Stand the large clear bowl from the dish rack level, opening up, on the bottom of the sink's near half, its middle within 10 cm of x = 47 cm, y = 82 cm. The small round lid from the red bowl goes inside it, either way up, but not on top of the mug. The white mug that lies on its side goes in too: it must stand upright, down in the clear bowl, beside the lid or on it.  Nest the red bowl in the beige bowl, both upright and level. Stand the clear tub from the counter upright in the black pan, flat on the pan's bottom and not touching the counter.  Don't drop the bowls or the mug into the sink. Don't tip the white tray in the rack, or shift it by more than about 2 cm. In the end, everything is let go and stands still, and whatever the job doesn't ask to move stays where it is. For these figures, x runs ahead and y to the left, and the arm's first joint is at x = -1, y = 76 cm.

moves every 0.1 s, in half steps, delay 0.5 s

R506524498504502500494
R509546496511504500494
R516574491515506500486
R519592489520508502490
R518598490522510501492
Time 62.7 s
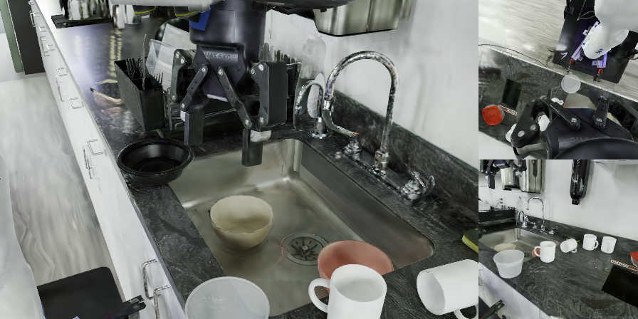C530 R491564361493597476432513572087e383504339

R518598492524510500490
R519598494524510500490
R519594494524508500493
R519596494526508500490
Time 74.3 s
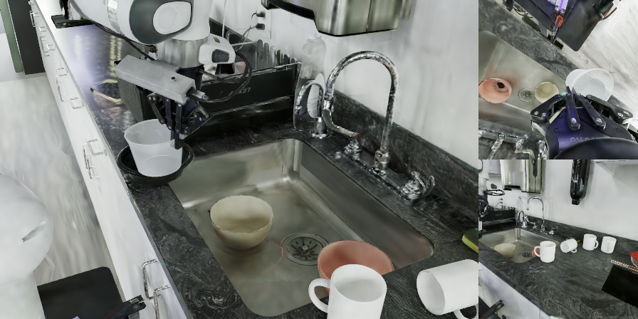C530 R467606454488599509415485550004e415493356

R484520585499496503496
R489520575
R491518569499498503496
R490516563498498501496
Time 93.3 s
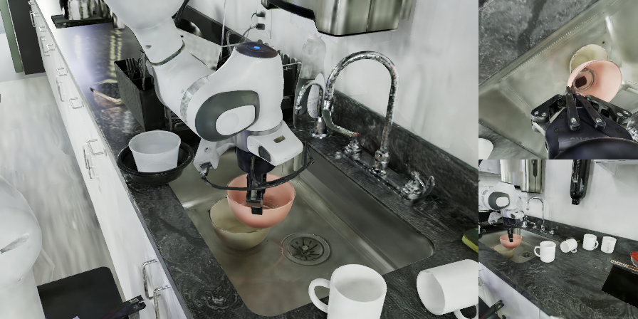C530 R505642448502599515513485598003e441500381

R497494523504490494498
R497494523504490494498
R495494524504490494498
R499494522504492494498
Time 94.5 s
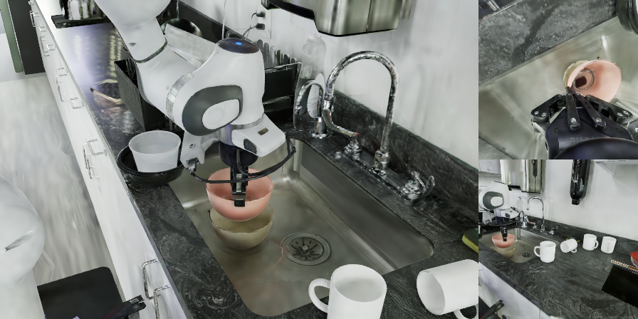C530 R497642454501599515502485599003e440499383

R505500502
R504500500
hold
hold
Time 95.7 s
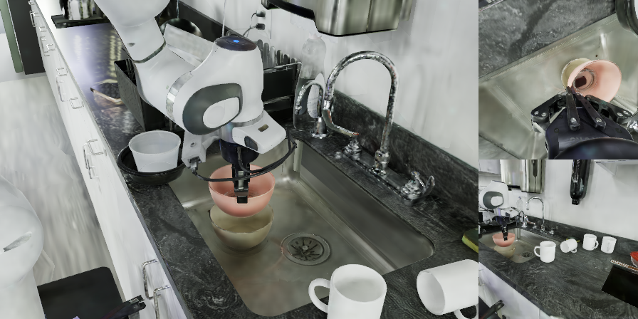C530 R499641456503599516501484599003e440500383

R501566502
R502580504
R502582504
R502570506
R505558507
R506546508
R506538508
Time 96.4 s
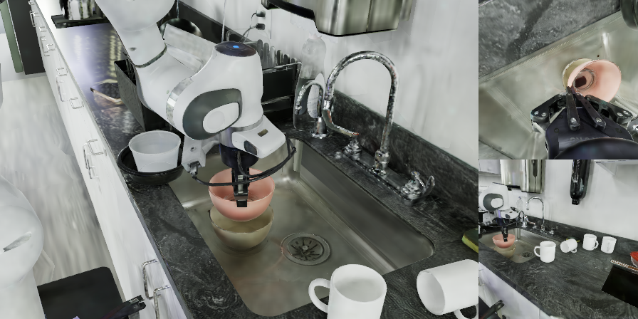C530 R498647455503599515501484599003e443502386

R505532507
R506526504
R506524504
R505526502
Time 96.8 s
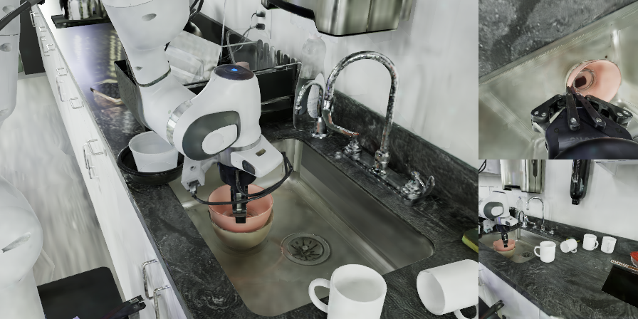C530 R498655455503599515501485599003e447505390

R503528503
R503526501
R503522501
R502518499
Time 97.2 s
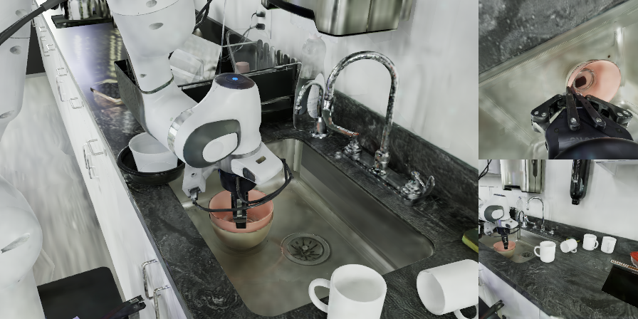C530 R498658456503599515501485599003e449507393

R502518499
R502518499
R502518499
R501516497
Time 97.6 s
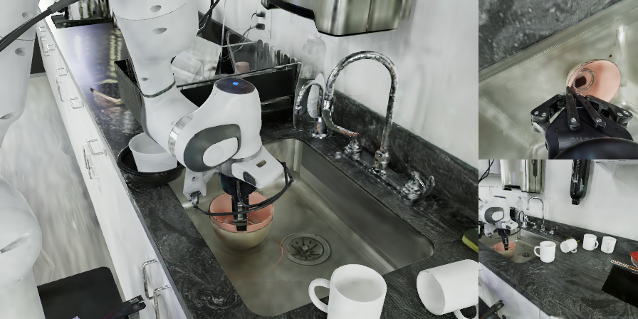C530 R499660456503599516501484599003e450508393

R499516498
R498516496
R498514496
R498514496
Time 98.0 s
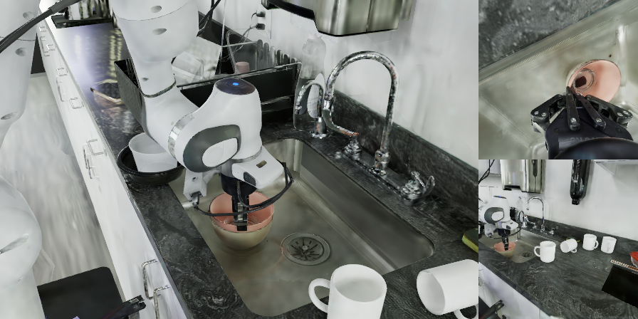C530 R499660457504599516501484599003e451508393

R498514496
R498514496
R498514494
R498514494
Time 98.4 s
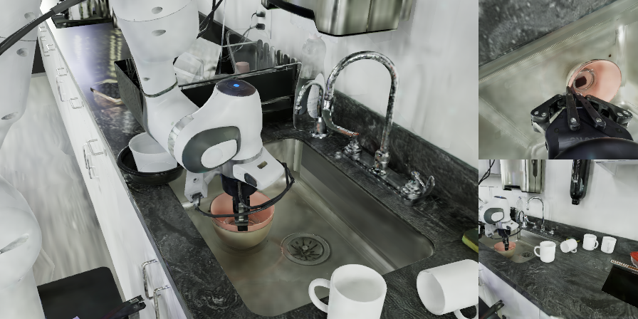C530 R499660457504599517501483599003e451509394

R498514494
R498514494
R498508494498498501520
R498502494498498501520
R496476491498498501517
R497444488500500500508
R486398502502490499500
R471360513501480502500
R450340530501468502500
R435332546500458500500
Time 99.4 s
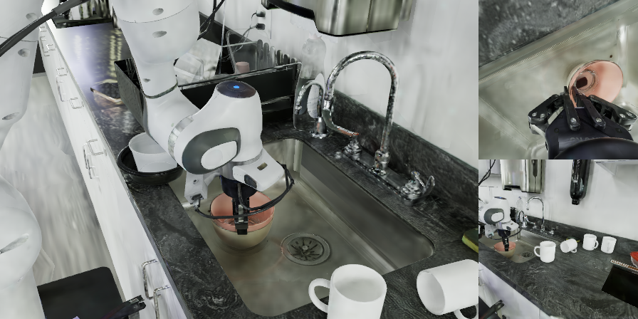C530 R499661456503599516500484599023e450508393

R427338553502452499500
R426346556499450498500
R428354555499450498500
R432358555499450498500
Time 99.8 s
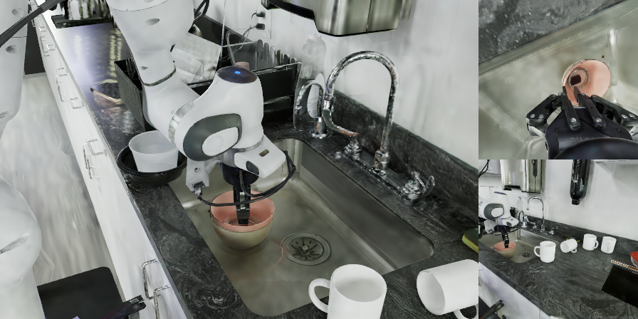C530 R498649461502598519494482598023e445504389

R435360556499450498500
R438362557499450498500
R437362560499450498506
R437362560499452498506
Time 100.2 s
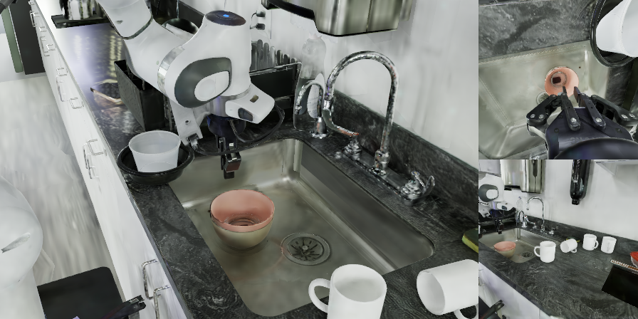C530 R489627472498598522471479593023e435498380

R437362560499452498506
R439364561499452498500
R440366563498450496500
R442370567497450497500
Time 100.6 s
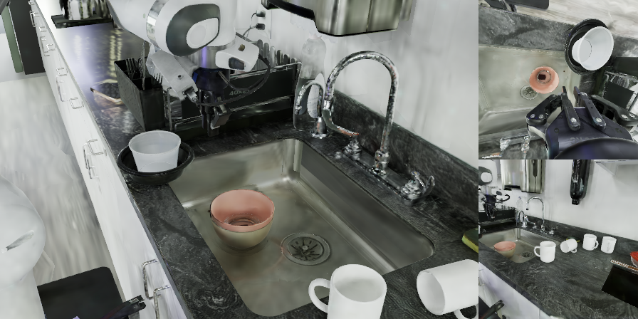C530 R480608484493597523449477583024e429496376

R449394568497454497500
R458420570497458497500
R465444571497462497500
R479468553494472496500
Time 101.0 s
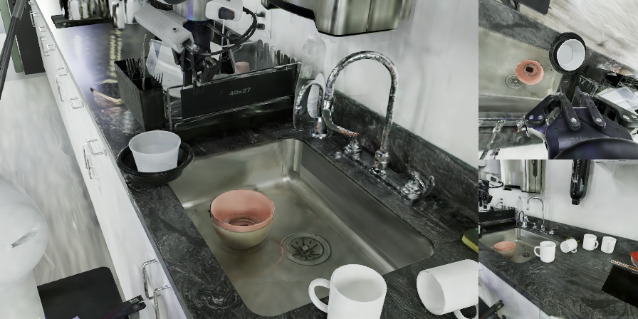C530 R470588495488596523430475567030e427495376

R481480558494472496505
R477484564494470496505
R471482575496468495500
R478486560495474493500
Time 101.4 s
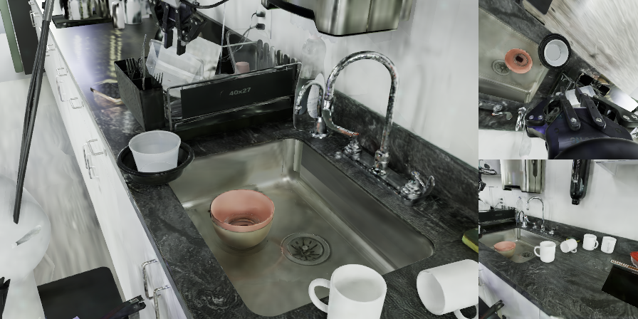C530 R461573506483596523417474549030e428496380

R477492564495474493500
R477500569495474493500
R476502576495472493500
R482502564495478493500
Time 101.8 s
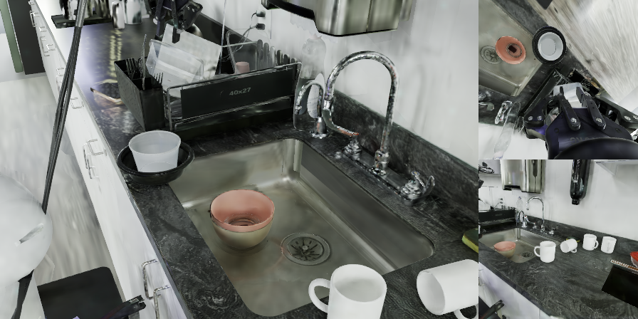C530 R457571516480596521411473537035e432500387

R484504559495480493500
R489502550495482493500
R490498543495484493500
R492496536495486493500
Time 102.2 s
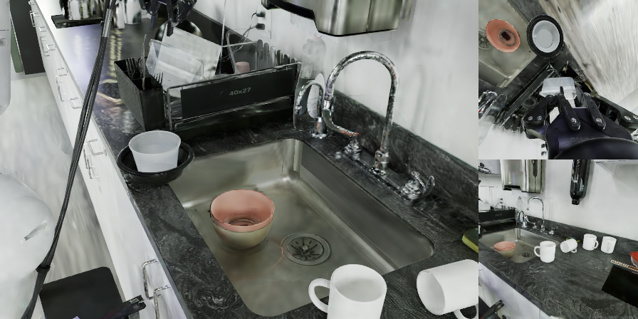C530 R452571527478596520407474525035e436505397

R493494529495488493500
R495494524495490493500
R495494519495490493500
R496494515494492492500
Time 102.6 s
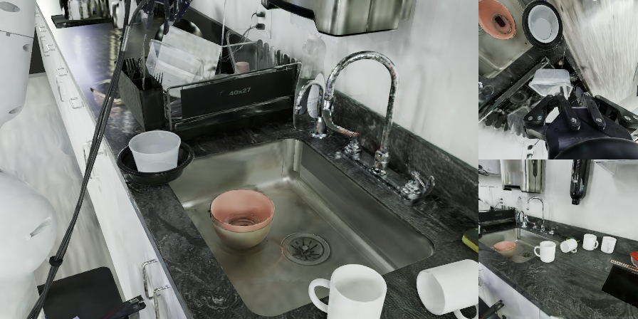C530 R449573535476595518405473516035e439511405

R495496513494492492500
R495496513496492491500
R497496508496494491500
R499494503494496492500
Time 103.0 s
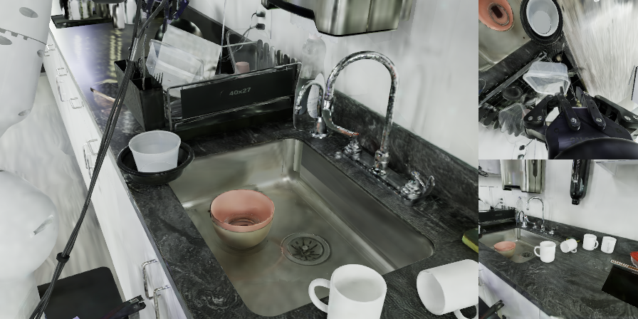C530 R447573540475595517404473511035e440516411

R500494496494498492500
R501492493494498492500
R501492491494498492500
R500492489494498492500
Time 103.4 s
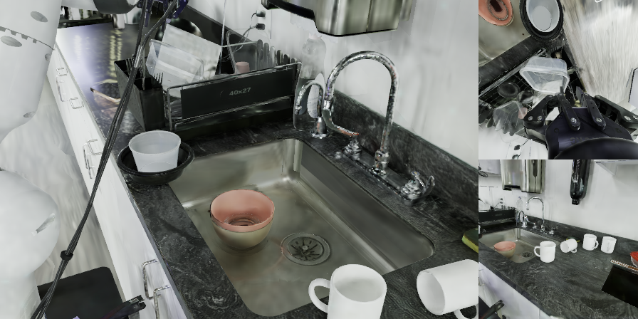C530 R446573543474595517404473507035e440519414

R499494492495500493500
R500496496498502494500
hold
R504502498
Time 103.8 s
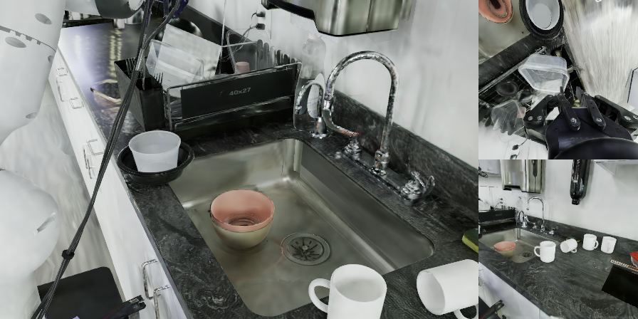C530 R447573544474595516404473507035e440521415

R504502498
hold
hold
hold
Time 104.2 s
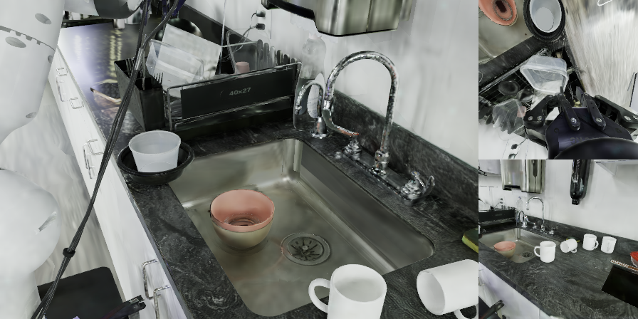C530 R446572543477596515403476506035e440521416

hold
hold
R494516501
R488534503
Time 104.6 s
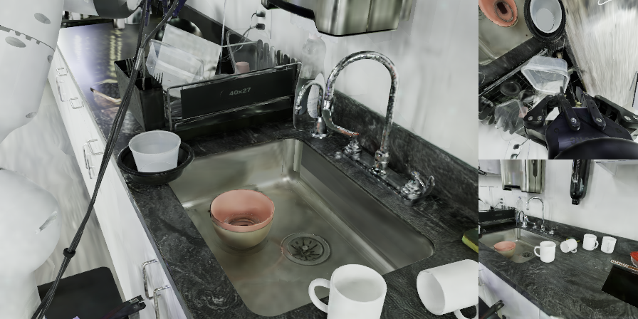C530 R447573543478596514403476507035e439521416

R483554505499500498500
R480564509
R480564509
R486550508
R492542508
R497534508
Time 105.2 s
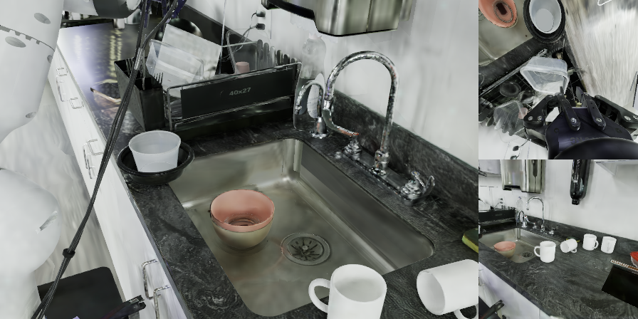C530 R445577543477597513403476507035e439521416

R499530507
R499524507
R499524507
R497524508
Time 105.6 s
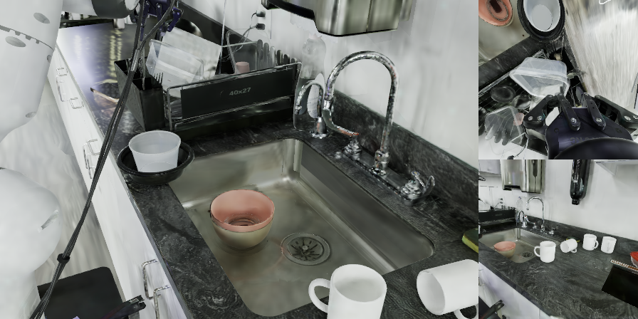C530 R442584544478597513403477507035e439521416

R497526508
R498526510
R498524510
R499518509
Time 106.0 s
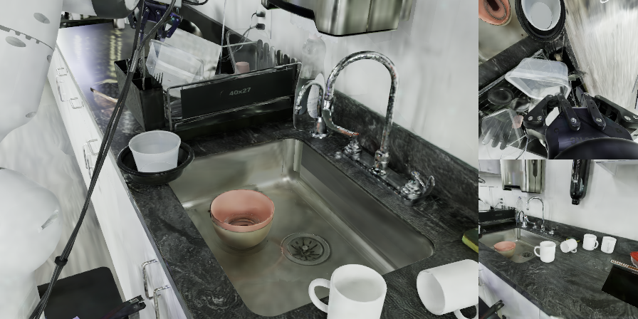C530 R442587544478597513403477507035e439521416

R501512506
R501508506
R502506506
R502506504
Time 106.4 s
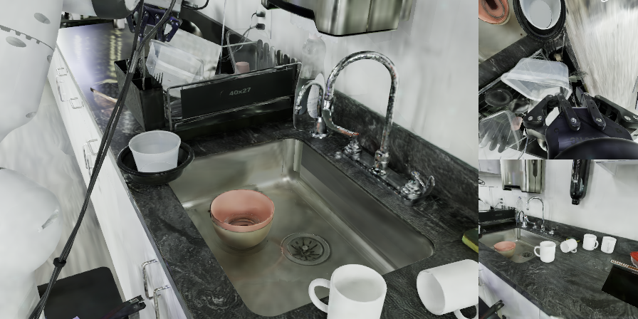C530 R441589544478597513403477507035e439521417

R501504502
hold
hold
hold
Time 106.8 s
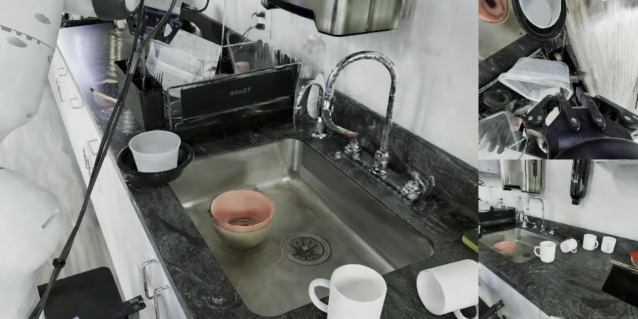C530 R441590545478597513403477507035e439522417

hold
R499498498499500498466
R499498498499500498466
R499498498499500498469
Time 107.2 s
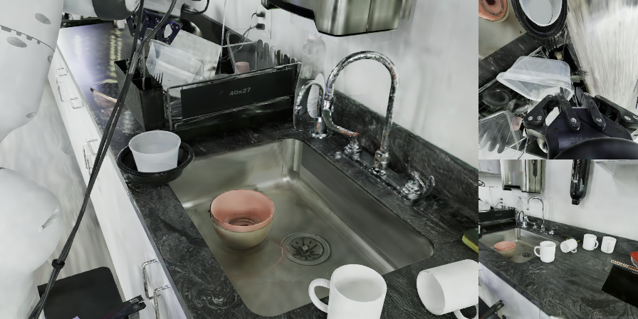C530 R441591545478597514403477507035e439522417

R497498499500500500479
R497498499500500500488
R497498499500500500492
R497498499500500500492
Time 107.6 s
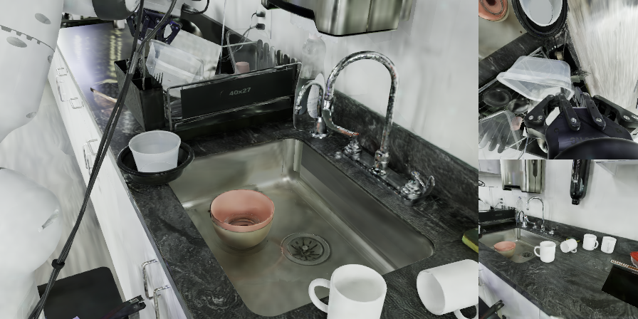C530 R442591545479597514403478507022e439522417

R497498499500500500492
R499498498
hold
hold
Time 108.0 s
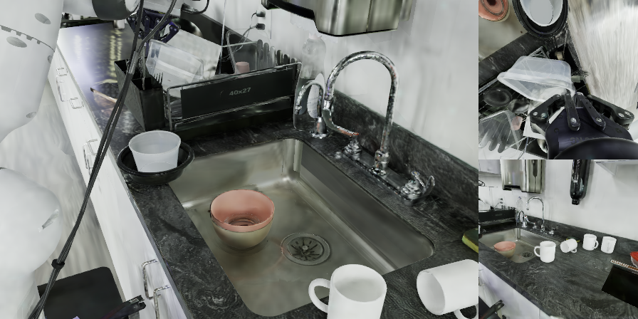C530 R441590545479597514403478507008e438521416

hold
R502484495
R507466491
R515438480
R523414468
R540398441
R552392419
R553408410
R548428405498498505492
R540448406496496506492
R524470429496496506492
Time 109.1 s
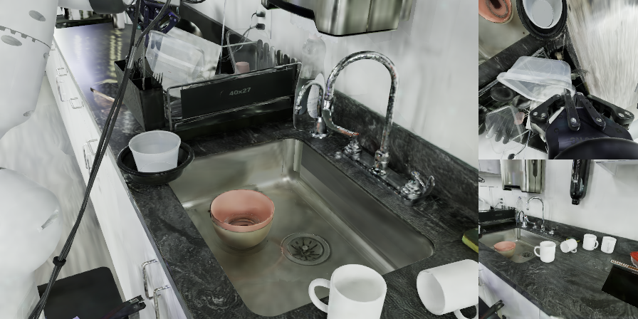C530 R445579542481597515402480508008e438516412

R525484426496498506492
R530492424495502504492
R539494414495504504492
R532492427
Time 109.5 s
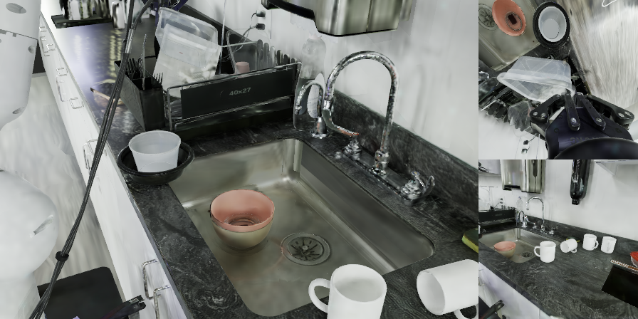C530 R453568531483597515402481511008e438510405

R532500427497504503492
R533510425497508503492
R538520421496510502492
R530518437499508503492
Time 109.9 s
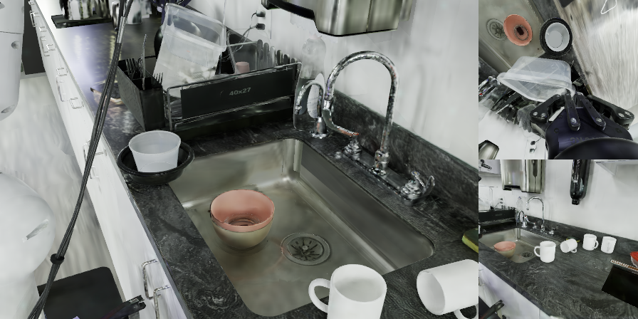C530 R458566522484598513403482514008e437505397

R532520438499510503492
R534522437499512503492
R541528432498514501492
R530520448501512502492
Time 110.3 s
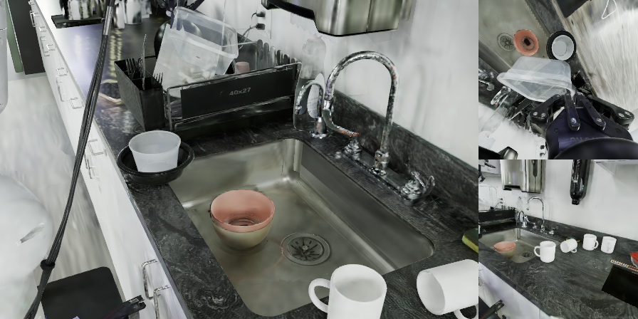C530 R465567511485598510403484520008e435501390

R533524449500514500492
R534528446500516500492
R540536441497518499492
R532528453500514500492
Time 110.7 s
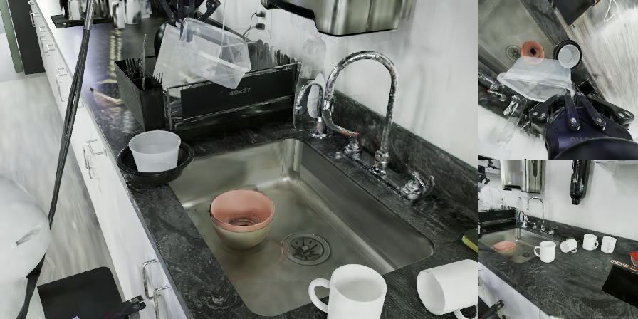C530 R472571499488599507405486528008e432499384

R537532454499514498492
R541536454498516496492
R548544449496518495492
R539534459497514497492
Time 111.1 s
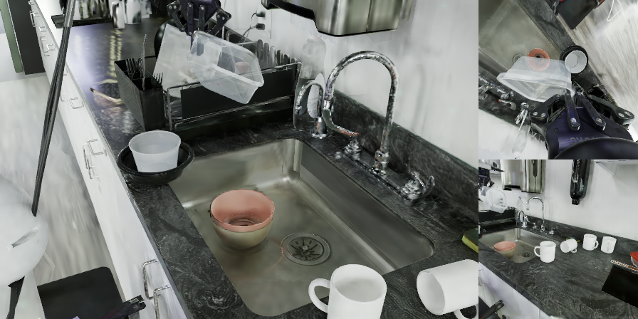C530 R477576492489599506407488535008e431497381

R542538460496514495492
R546542461496516495492
R553550456495518493492
R542540467498514494492
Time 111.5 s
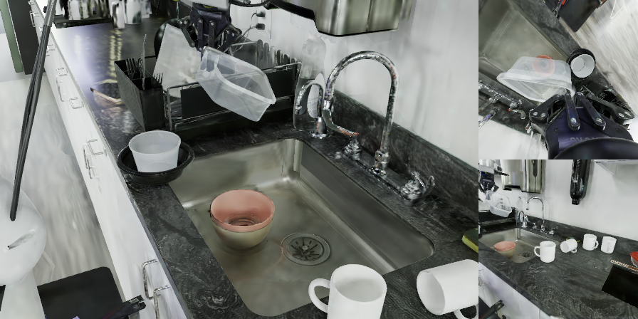C530 R483582484491599505410489543008e430496378

R544544466498514494492
R547548467496514495492
R551556463495516493492
R544544475496512495492
